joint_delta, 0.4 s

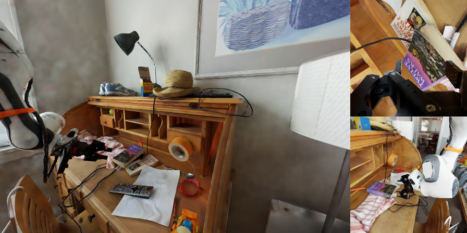R joints 12 17 4 -146 -134 128 103, 539 43 111, 82 -35 -46, -19 58 -79, 65. Camera 318 -598 435, 77 61 -19, 62 -79 1

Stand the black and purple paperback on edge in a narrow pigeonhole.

R535547503502532420418499
